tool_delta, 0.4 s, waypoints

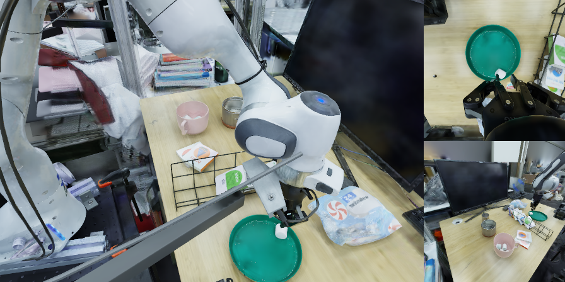R 174 583 373, -3 100 0, -27 -1 96, 37. Camera 667, 0 66 75, 100 0 0

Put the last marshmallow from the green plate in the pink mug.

R491492508501497499499
